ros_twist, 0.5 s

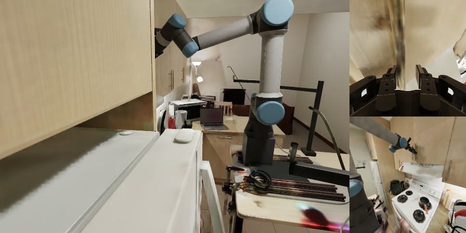R 634 27 898, 70 -42 -58, -51 -86 1, 28. Camera 254 1135 883, 19 -95 -26, -98 -19 0

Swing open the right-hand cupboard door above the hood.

twist: {linear: {x: -0.188, y: -0.137, z: 0.002}, angular: {x: 0.00, y: 0.00, z: 0.58}}
gripper: {position: 0.028}
